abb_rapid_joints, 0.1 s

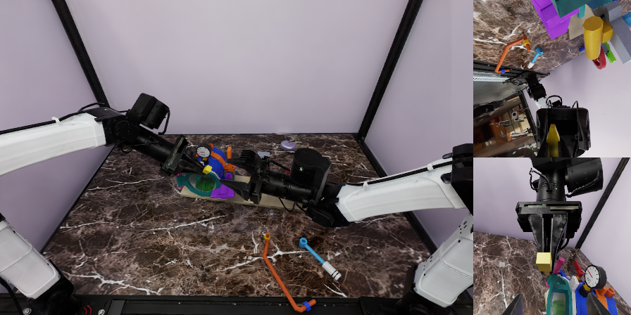R joints 59 91 43 50 -18 -22, 233 11 246, 32 95 4, 88 -31 37, 52. L joints -33 92 79 -42 49 -106, 253 82 230, -10 -83 -54, 86 -35 37, 9. Camera -173 -25 634, 76 3 -65, 2 -100 -2
T_ROB_R: MoveAbsJ [58.8,91.4,43.0,50.2,-17.6,-21.7], vmax, fine, tool0;
T_ROB_R: g_MoveTo 52.0;
T_ROB_L: MoveAbsJ [-33.4,91.6,78.9,-42.4,48.6,-106.1], vmax, fine, tool0;
T_ROB_L: g_MoveTo 9.0;

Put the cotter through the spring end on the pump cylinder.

T_ROB_R: MoveAbsJ [60.7,92.6,41.7,55.4,-13.1,-20.8], vmax, fine, tool0;
T_ROB_R: g_MoveTo 52.4;
T_ROB_L: MoveAbsJ [-33.1,91.5,79.6,-41.9,49.1,-106.1], vmax, fine, tool0;
T_ROB_L: g_MoveTo 0.0;
